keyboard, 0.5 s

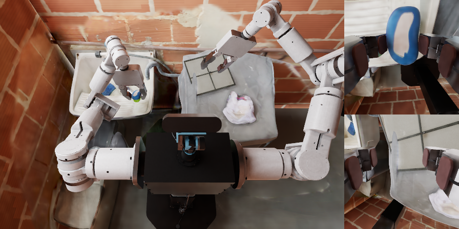R 217 958 810, -41 91 9, 91 40 6, 101. L -234 1093 700, 5 100 2, 100 -5 -5, 62. Camera 1152, -1 88 47, 100 1 0

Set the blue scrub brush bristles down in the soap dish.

L> a1 f68 s5 x1
